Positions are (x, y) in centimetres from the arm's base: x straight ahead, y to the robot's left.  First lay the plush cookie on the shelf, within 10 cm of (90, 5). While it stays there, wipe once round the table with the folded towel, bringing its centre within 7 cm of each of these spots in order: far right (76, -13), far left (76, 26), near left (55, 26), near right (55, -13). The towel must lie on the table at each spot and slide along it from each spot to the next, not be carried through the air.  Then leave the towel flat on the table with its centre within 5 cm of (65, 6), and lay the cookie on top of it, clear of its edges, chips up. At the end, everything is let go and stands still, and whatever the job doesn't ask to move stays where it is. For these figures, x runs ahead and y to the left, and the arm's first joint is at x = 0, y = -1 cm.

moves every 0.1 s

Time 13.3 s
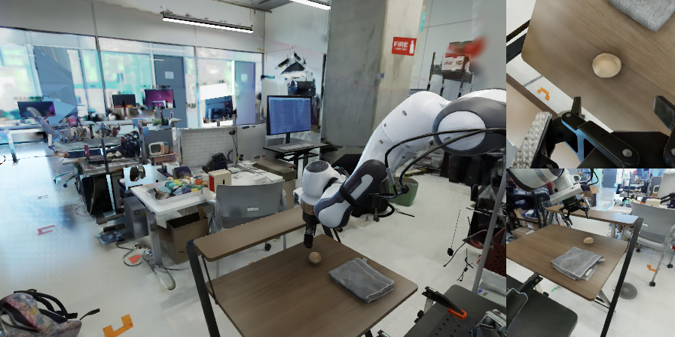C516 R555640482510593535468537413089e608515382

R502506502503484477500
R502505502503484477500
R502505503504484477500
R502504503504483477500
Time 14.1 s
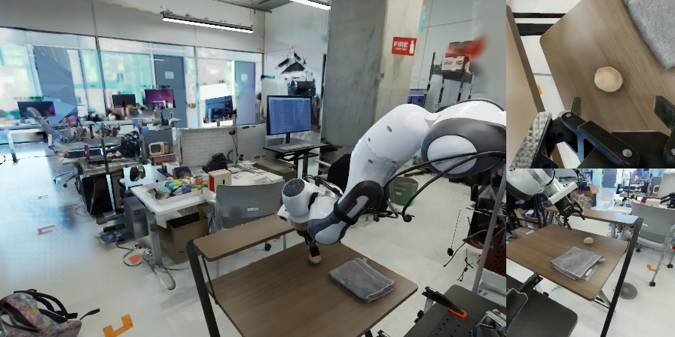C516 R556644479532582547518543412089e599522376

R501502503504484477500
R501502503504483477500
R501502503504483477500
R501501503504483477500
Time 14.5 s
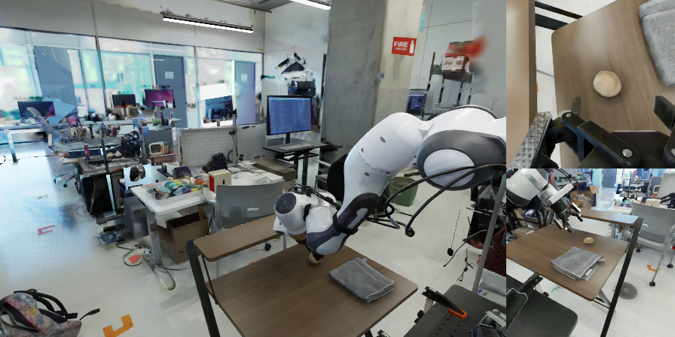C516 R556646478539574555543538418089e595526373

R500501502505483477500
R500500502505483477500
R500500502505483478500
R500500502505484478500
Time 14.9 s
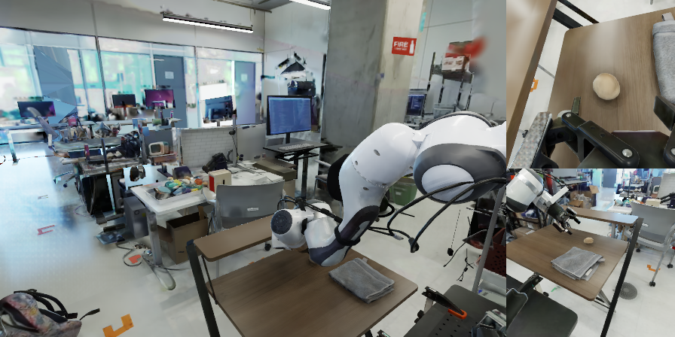C516 R556648477542564564564529429089e591529369

R500499502505484478500
R500499501505484478500
R500499500505483478500
R501499500505483478500
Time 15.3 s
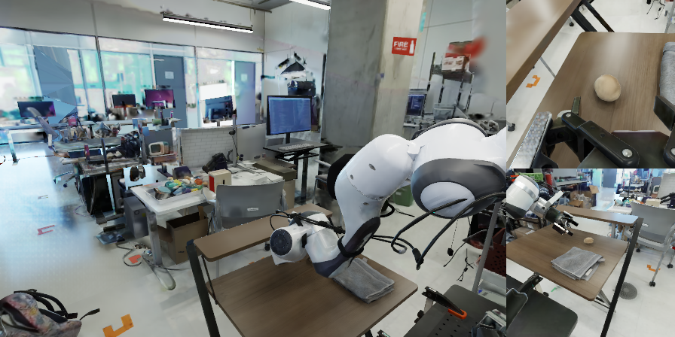C516 R556649476542555572579517441089e588533366

R503505501504485480500
R505509502504488483500
R506511503504491486500
R505508504503494490500
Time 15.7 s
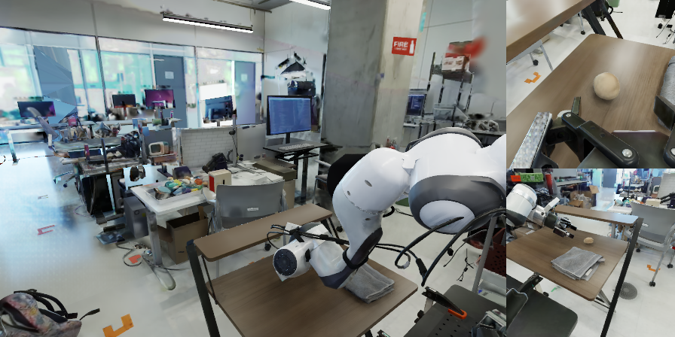C516 R557654476540546579589502454089e585538363

R502506505503496494500
R500503506503498496500
R498503507503499498500
R497503508503499498500
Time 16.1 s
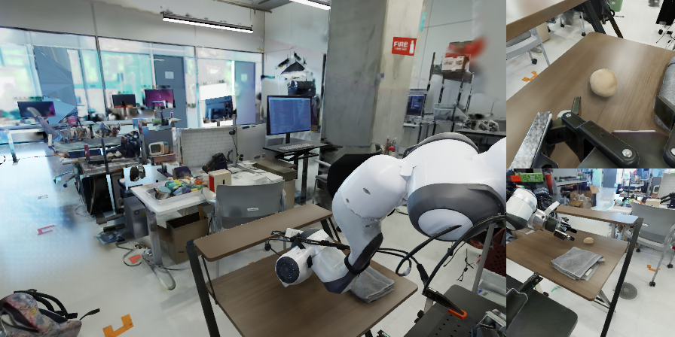C516 R558657476540545580590499456089e585540363

R498505508503499499500
R498505508503499499500
R498503508503500499500
R497501508
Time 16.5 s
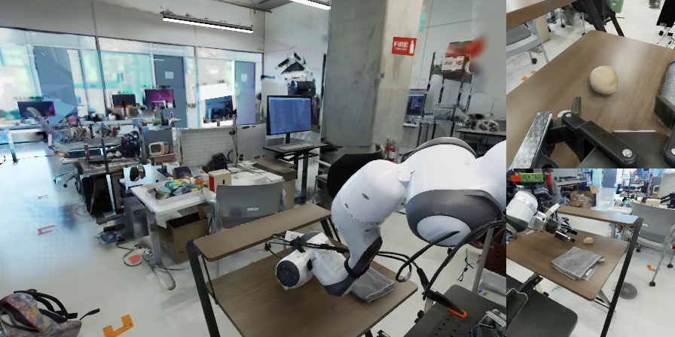C516 R558659476539544581590498457089e584542363

R497498507
R498497507
R499496506
R499496506
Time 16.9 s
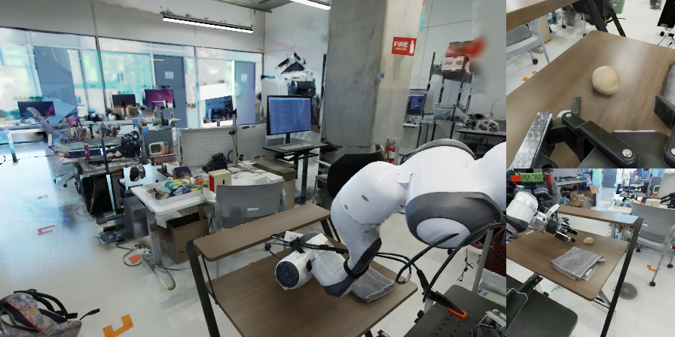C516 R558659477539544581590498457089e584543363

R499497505
R500499503
hold
hold
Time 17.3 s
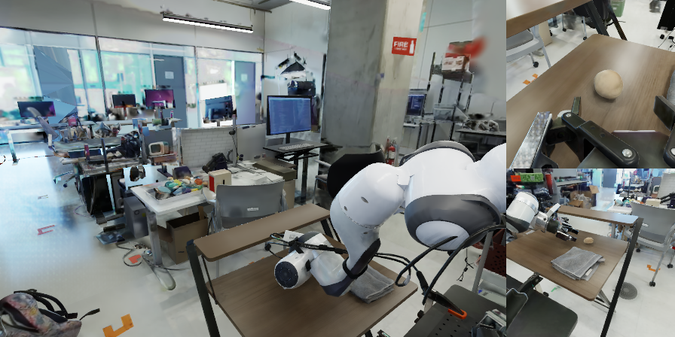C516 R557658478539542582590499457089e584544363

hold
hold
hold
hold
R503503506
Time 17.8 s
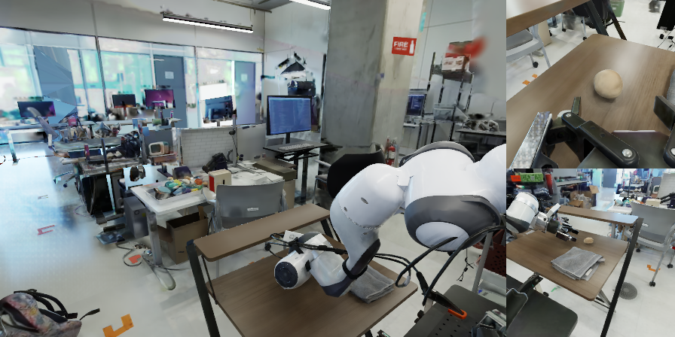C516 R557658478540542582590499457089e584545364

R506506513
R510511521
R511514525
R508514521
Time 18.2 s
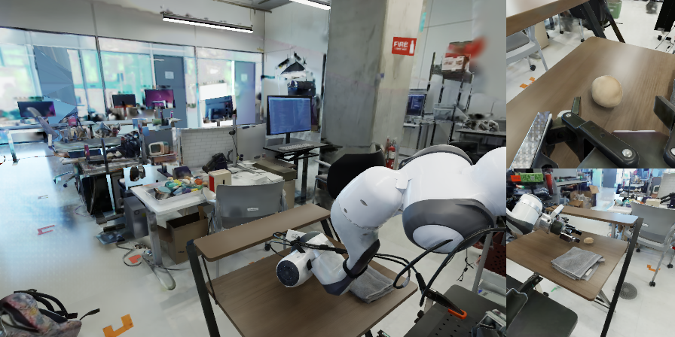C516 R561660483541541581589499455089e585547366

R505514520
R501512518498497501500
R500511517498497501500
R500510515498497501500
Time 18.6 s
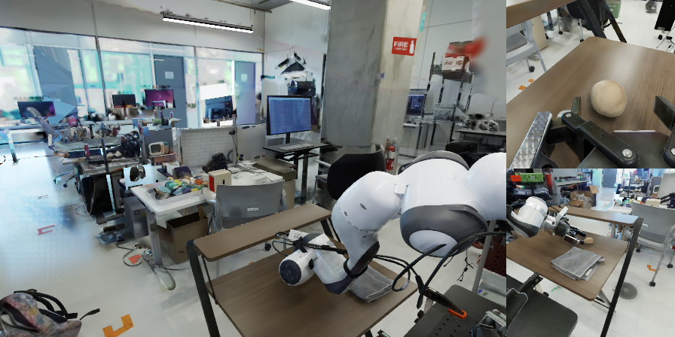C516 R563662487541541581589500455089e587551369

R499508512498497500500
R498508510498497500500
R498508510498497500500
R499508511498497500500
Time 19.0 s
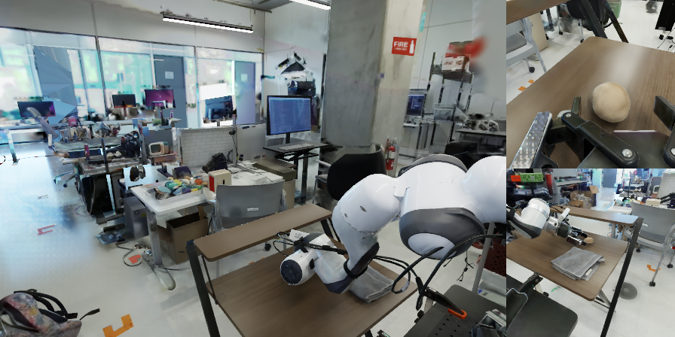C516 R564663489541541582589500455089e587553370

R500508512497497500500
R500507511497497500500
R498506508497497500500
R497505506498497500500
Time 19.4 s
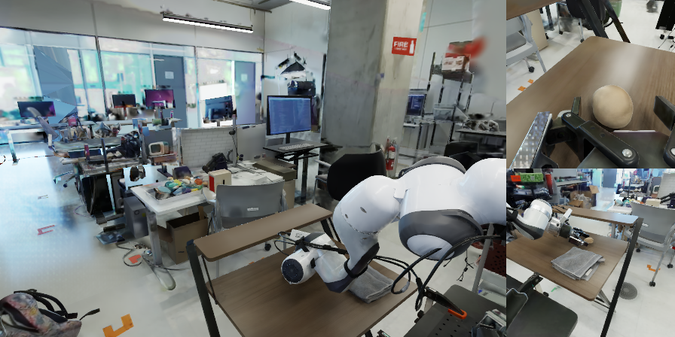C516 R565665492541541581589500455089e588554372

R496504504498497500460
R496504503498498500460
R497504503498498500460
R498503502498498500460
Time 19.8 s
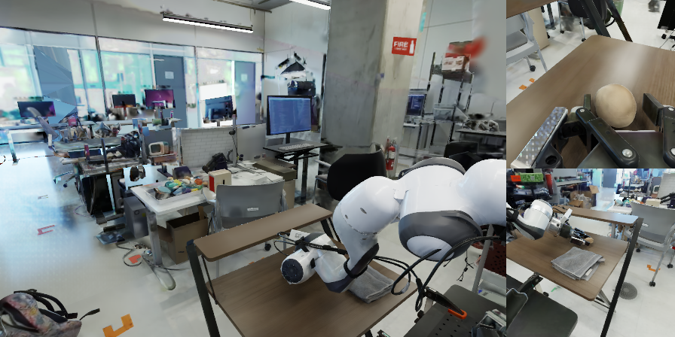C516 R564665492540541582590500456062e589555372

R499502502498499500460
R500501501499499500460
R500500501500500500460
R500500499500500500460
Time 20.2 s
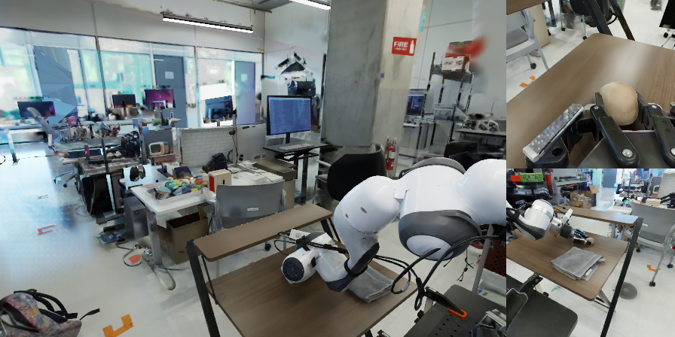C516 R564666493539542581590500457041e589555372

R500500499500500500460
R500500499500500500460
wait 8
R500488495
R499476490
R498462485499503505490
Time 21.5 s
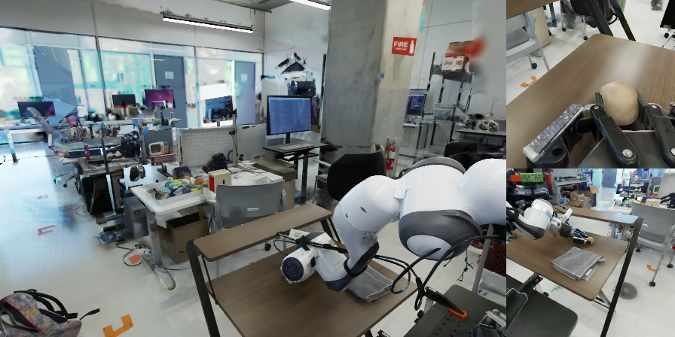C516 R563664492539542582590500457041e589553372

R499451481497507511490
R501454482496511517490
R504462482494515522490
R506473482493516524490
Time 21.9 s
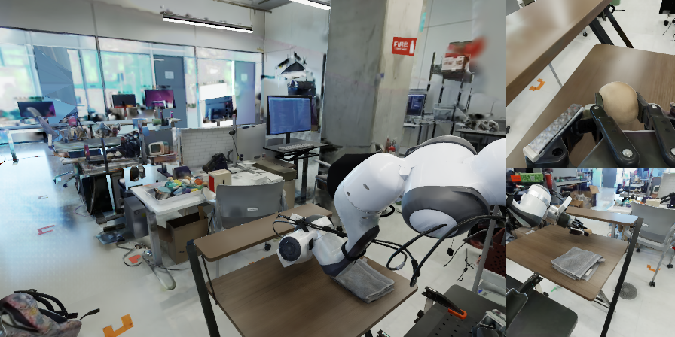C516 R560652491538549578586512451041e589542371

R506482482492517525490
R505486483491517526490
R504487483491517527490
R502485484492517527490
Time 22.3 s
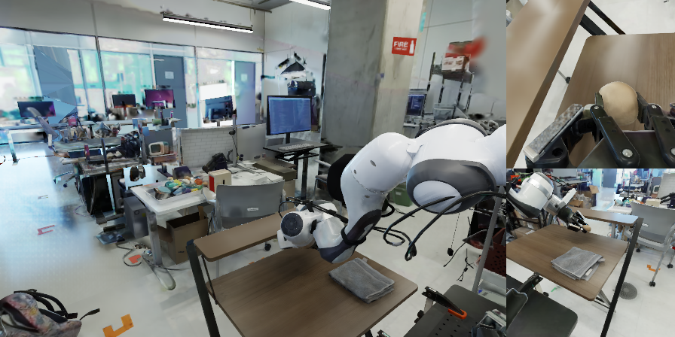C516 R559648490535562570573528438041e592533373

R501484483492517527490
R500484482492517526490
R499484482491517526490
R499483482491517526490
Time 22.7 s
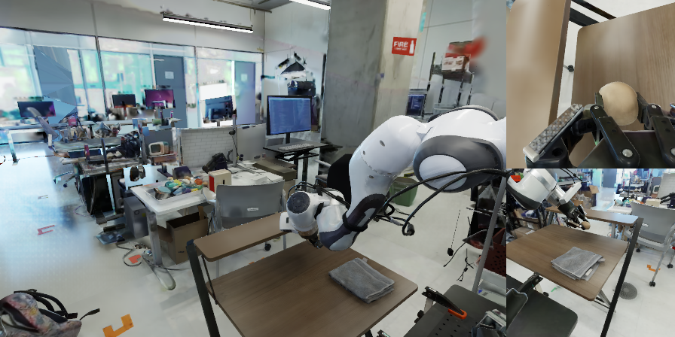C516 R558644489528574561555540427041e598526376

R499483482492517526490
R499483482492517526490
R498483481492517526490
R498483480492517525490
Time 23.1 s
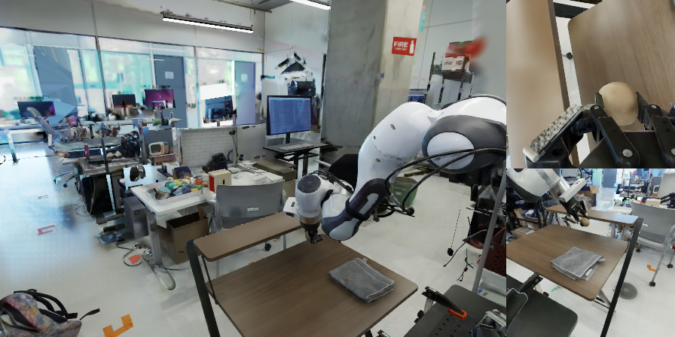C516 R556640489516583554532547418041e604519379

R498483480492517525490
R497482480492516525490
R497482480492516525490
R497482480491516525490
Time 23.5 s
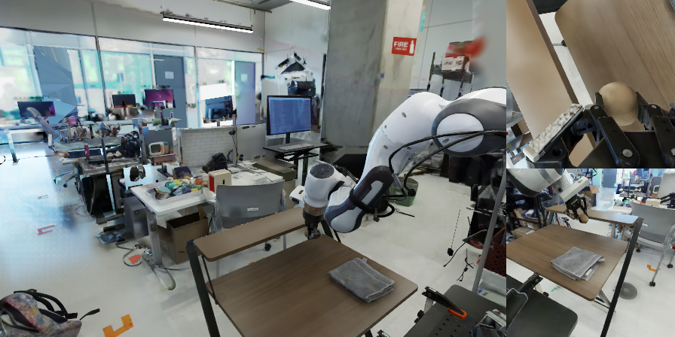C516 R554636488502588548508547412041e610514382

R497482480491516525490
R497481480492516525490
R497481481492516525490
R497481480492516524490
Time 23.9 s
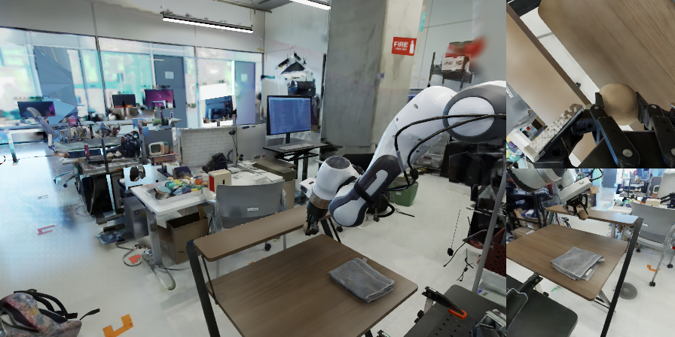C516 R552632487486589543484541410041e617510385

R496481480492516524490
R496481480492515524490
R496481480492515524490
R496481480492515524490
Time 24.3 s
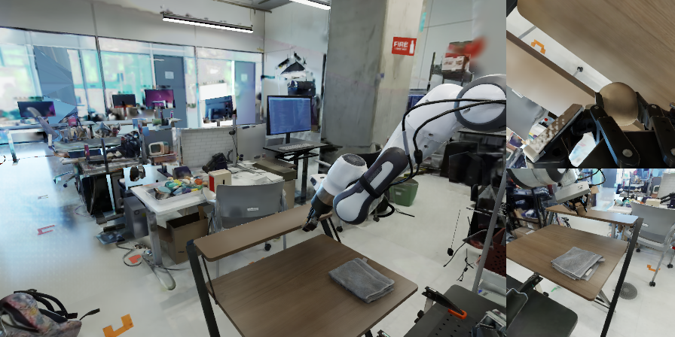C516 R551628486472586542464531412041e624508387

R496481481492515524490
R494481482492515524490
R492482484493514524490
R484485492496514523490
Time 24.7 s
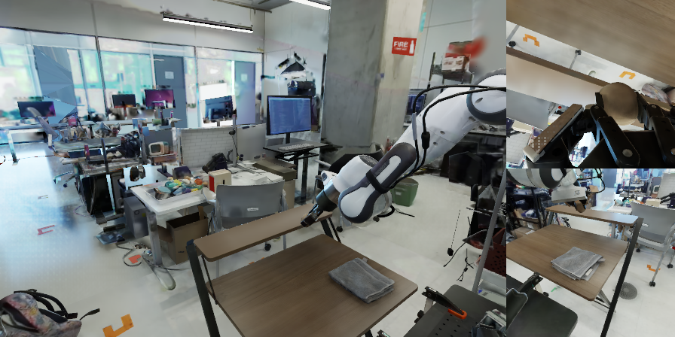C516 R549622486456578543444514418041e632508392

R476490499499514523490
R466499509503512520490
R459505515505511518490
R461507517505509514490
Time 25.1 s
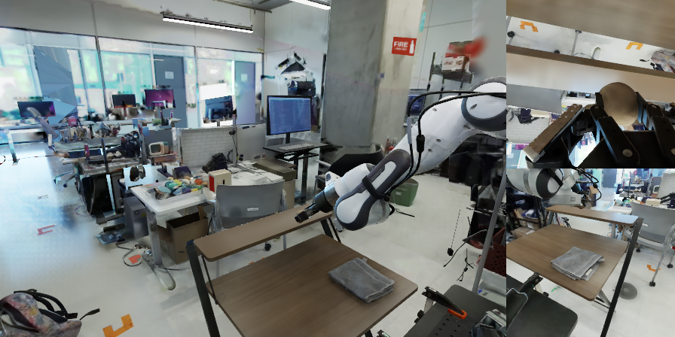C516 R543619489447567552433504426041e632513395

R458508524507508512490
R458508529509508511490
R459507530509508510490
R460507529509507510490
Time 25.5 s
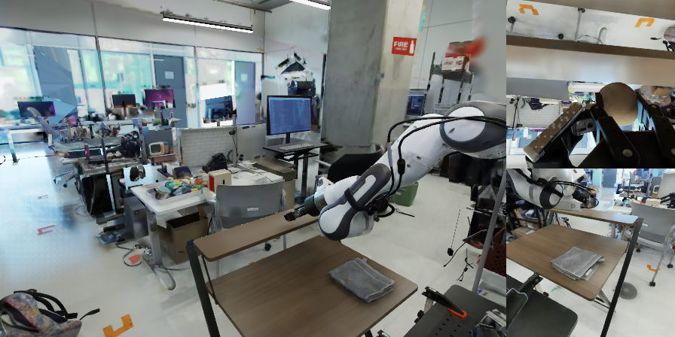C516 R534621496445557561427503432040e624524397

R463507526508506509490
R467505524507505509490
R472504521506505508490
R475502518505504507490
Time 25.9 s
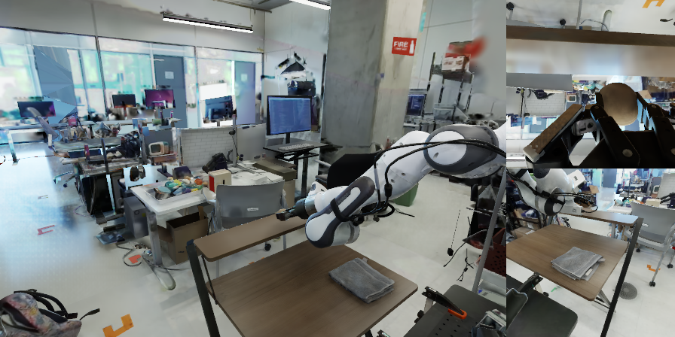C516 R527623502444549567424502435040e618535397

R480501513504503505490
R481500510504503504490
R483500508503503504490
R483500507503502504490
